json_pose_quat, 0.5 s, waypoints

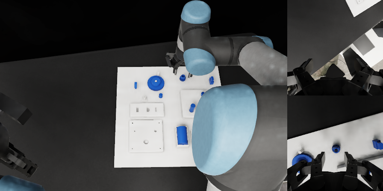R 629 -229 62, 0 0 -100, -44 -90 0, 41. L 331 249 317, 0 -2 -100, -66 -75 2, 85. Camera 116 16 900, 47 -9 -88, -20 -98 0
{"right": {"position": [0.629, -0.229, 0.062], "rotation": [0.000, -0.974, 0.227, 0.001], "gripper": 0.041}, "left": {"position": [0.331, 0.249, 0.317], "rotation": [0.011, 0.935, -0.356, 0.005], "gripper": 0.085}}

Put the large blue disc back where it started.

{"right": {"position": [0.633, -0.165, 0.057], "gripper": 0.052}, "left": {"position": [0.331, 0.249, 0.316], "rotation": [0.011, 0.934, -0.356, 0.004]}}
